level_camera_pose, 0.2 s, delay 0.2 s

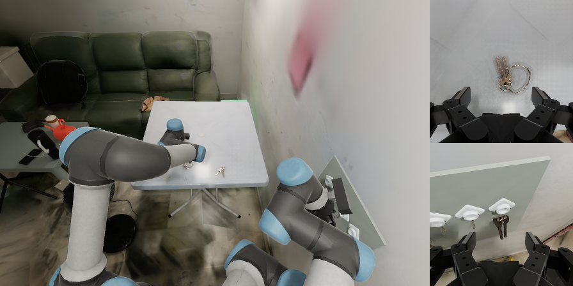R 373 622 248, 63 76 -13, -20 0 -98, 70. L -183 922 718, 1 100 1, 100 -1 -7, 85. Camera 975, 0 73 68, 100 -1 0
R593656312563576487480500402070 L454730430501600501600499493085

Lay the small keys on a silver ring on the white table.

L455733429501600500600499510085
